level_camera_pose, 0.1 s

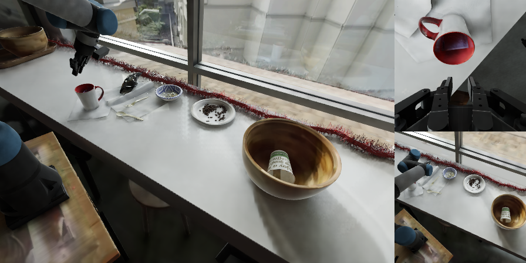R -529 387 825, -56 83 -1, -10 -7 -99, 25. Camera 589, 1 67 74, 100 -2 0
R368597456444583499490493401025

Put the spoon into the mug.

R381609450472596495485490402025
